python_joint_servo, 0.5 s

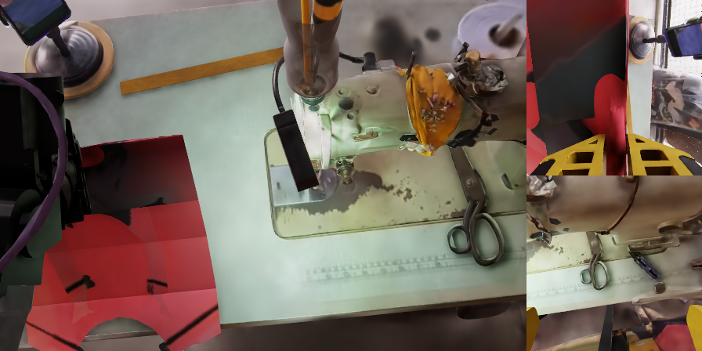R joints -13 77 97 -83 -5 -10, 274 -277 298, 45 -1 -89, -2 -100 -1, 93. L joints -3 66 79 -67 -19 -98, 274 270 286, 57 30 -77, 78 9 62, 9. Camera 5 4 863, 40 7 -91, 3 -100 -7
right.servo_j([-0.219, 1.345, 1.689, -1.451, -0.093, -0.177])
right.gripper.move(0.093)
left.servo_j([-0.045, 1.148, 1.384, -1.177, -0.327, -1.706])
left.gripper.move(0.009)

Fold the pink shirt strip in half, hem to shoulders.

left.servo_j([0.002, 1.344, 1.438, -1.013, -0.273, -1.655])
left.gripper.move(0.000)
